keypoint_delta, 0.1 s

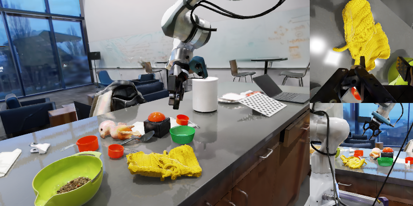R 59 192 667, -23 84 -49, -34 -54 -77, 55. Camera 404, -2 26 97, 100 6 0

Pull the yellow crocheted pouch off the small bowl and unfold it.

R502506501503497495506502502
